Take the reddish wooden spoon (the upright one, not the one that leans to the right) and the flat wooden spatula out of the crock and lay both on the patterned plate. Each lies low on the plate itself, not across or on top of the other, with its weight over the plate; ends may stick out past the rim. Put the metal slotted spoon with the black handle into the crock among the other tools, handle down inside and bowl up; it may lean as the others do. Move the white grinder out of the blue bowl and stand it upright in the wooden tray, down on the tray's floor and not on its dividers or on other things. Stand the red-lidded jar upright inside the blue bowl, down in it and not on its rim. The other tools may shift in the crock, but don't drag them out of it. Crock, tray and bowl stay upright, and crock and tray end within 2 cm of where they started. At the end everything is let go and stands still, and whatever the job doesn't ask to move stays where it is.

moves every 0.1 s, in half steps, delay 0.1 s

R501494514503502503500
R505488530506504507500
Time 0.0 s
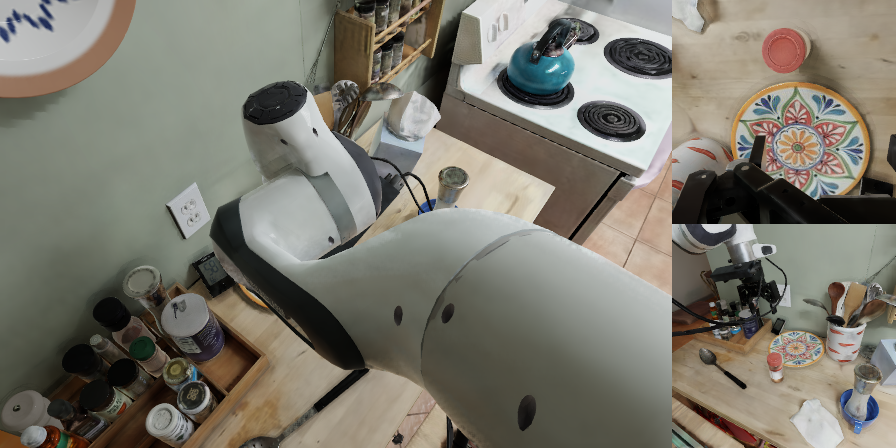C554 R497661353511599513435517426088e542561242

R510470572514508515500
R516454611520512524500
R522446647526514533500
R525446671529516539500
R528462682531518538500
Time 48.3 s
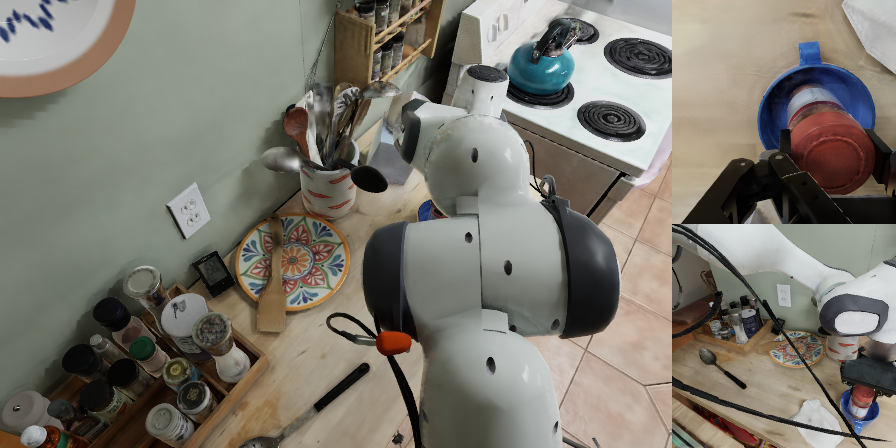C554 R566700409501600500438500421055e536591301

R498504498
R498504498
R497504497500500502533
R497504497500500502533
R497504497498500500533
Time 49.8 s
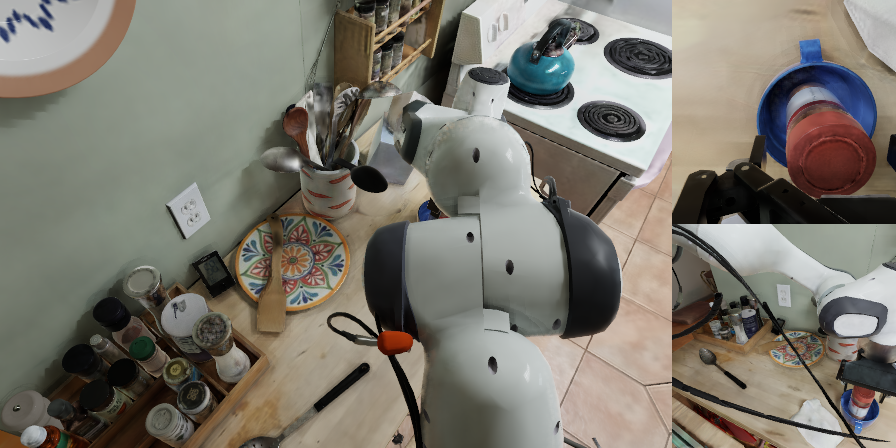C554 R566701409500600500439500421088e537591301

hold
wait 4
R500482498
R500466500
R498426498
R497394497
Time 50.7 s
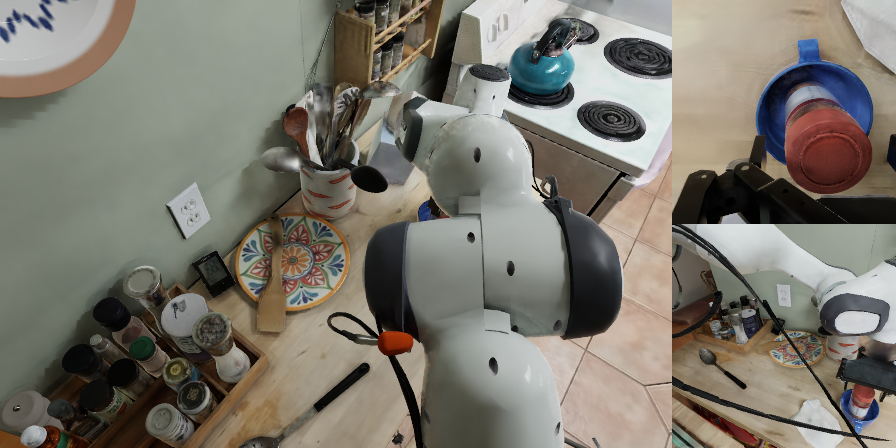C554 R566698409499600500439499421088e537589299

R484364493505504503500
R471348488509508504500
R453338482514512507500
R439336475515516511500
R419352475517518513500
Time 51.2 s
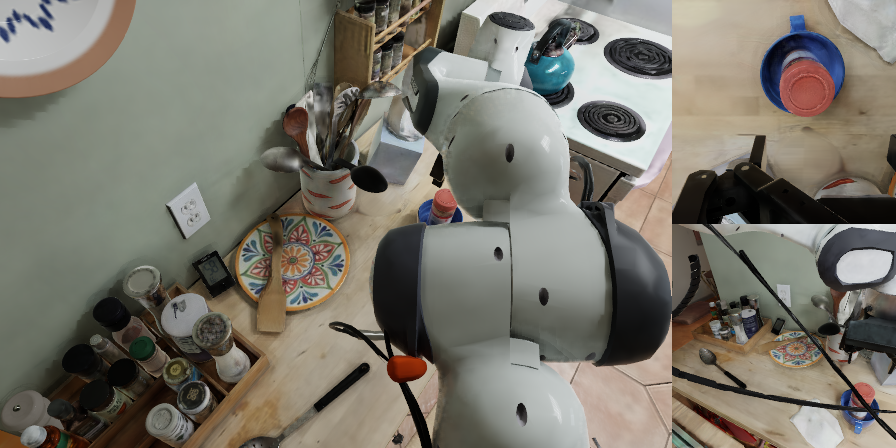C554 R560669410493600507437501422088e537581291

R404368474518518515500
R380400484518518517500
R359424492516518519500
R338448507519520520500
R329466521521520520500
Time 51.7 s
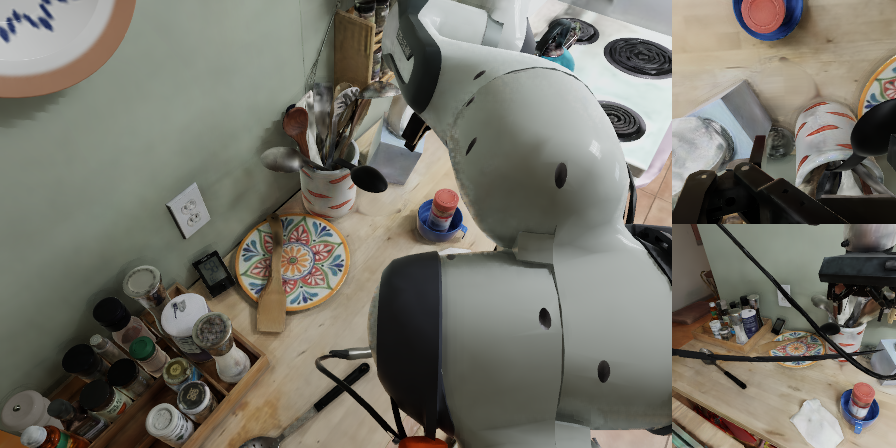C554 R538646410484597519431502428088e535572279

R322474529523522520500
R322478531523522520500
R328476530522522518500
R336476528520520518500
R362478524518518517500
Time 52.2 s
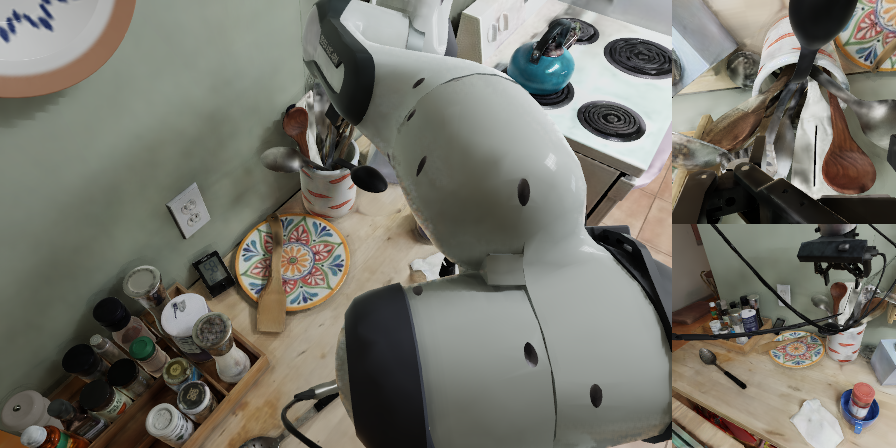C554 R504639416476591533424503435088e530571275

R384482521516516515500
R422490517513514512500
R446496516510512508500
R472504514508510507500
R486508511505510505500
